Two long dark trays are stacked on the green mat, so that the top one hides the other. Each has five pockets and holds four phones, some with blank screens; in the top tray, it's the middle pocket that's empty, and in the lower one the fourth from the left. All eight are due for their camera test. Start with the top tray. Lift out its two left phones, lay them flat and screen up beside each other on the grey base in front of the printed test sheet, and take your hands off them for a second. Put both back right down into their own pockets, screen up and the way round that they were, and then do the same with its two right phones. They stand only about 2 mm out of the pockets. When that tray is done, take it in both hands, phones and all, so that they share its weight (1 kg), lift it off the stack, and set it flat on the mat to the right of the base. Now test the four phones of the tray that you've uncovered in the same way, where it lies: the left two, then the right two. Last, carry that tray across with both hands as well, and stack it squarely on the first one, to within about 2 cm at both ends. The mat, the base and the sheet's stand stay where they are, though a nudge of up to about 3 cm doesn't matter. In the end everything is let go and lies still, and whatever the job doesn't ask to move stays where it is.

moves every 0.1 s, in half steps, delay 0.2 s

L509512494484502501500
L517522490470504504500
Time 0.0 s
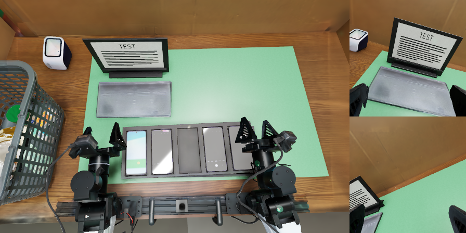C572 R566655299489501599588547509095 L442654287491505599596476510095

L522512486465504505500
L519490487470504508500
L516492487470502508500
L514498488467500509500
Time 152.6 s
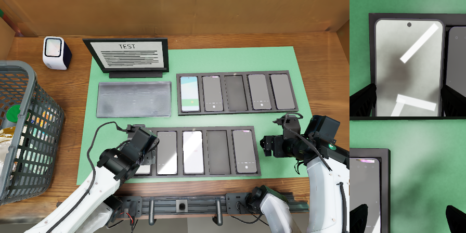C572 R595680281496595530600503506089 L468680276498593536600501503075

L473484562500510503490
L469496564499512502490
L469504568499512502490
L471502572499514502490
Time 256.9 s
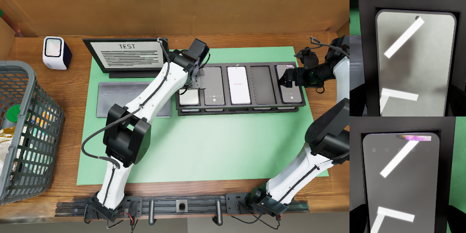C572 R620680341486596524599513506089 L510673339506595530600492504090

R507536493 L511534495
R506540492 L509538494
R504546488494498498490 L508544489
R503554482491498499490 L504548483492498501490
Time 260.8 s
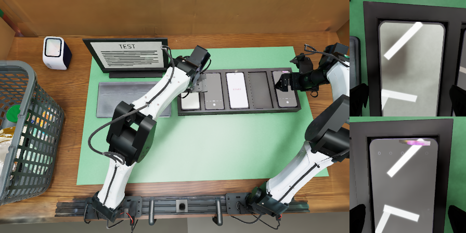C572 R622688342487596524599512507094 L512681340507595531599491505094

L497506498
L497506498
L500506497
R503484502504500498500 L502488501501500498500
R504468508507500497500 L504472505505500496500
R505438511512500494500 L504442508512500494500
R505416511519500491500 L506414509517498490500
R504394505523500489500 L504388508521498488500
R502384501524500487500 L504378505522500486500
R500390497523500489500 L502384501522500486500
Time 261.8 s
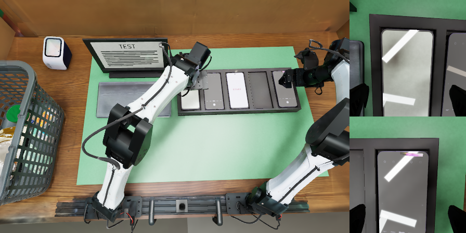C572 R623679344491595531599507508094 L513673340510593536599487504094

R497400493520500489500 L501390498521500488500
R496440495512500494500 L500430497513500492500
R498476496 L501466498505500496500
R500502497 L503496500
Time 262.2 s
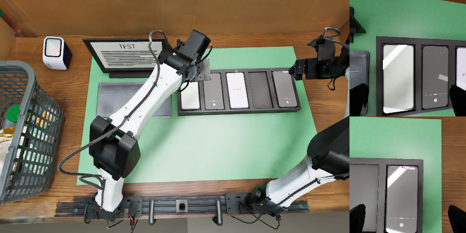C572 R623660345498589545600499508094 L513654340517586548598479502094

R500512497 L503504502
R500512497 L503504502
R500512497 L503504502
R500512497 L503504502
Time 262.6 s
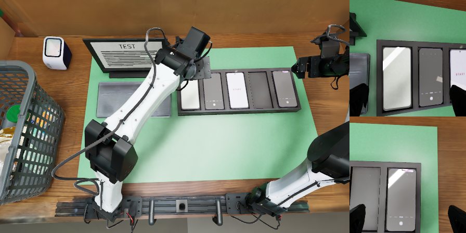C572 R623657345499588547600497508094 L512652340518585549598478502094

R500512497 L503506502
R500512497 L502510501
R500512497 L502510501
R500510497 L502512501
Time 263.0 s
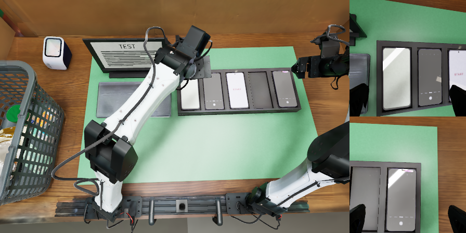C572 R623657345499588547600497508094 L512650340519585550597478502094

R500510497 L502512501
R500510500 L503512500
R500510500 L501510498
R500510500 L501504498
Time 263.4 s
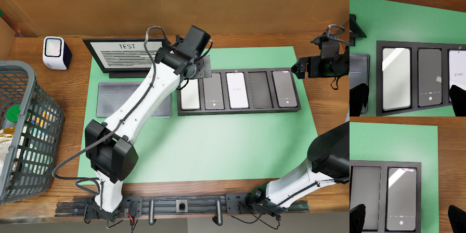C572 R623657345498589546600497508094 L513651340518585549598478502094

R500510500
R500508500
R500508500
R500508500
R500506500
hold
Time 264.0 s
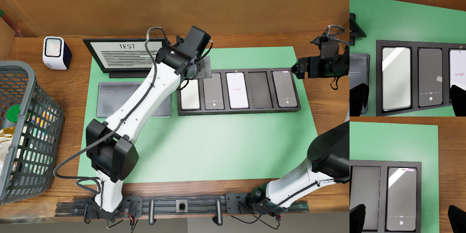C572 R623658345498589546600498508094 L513651340518585549598478502094

hold
hold
hold
hold
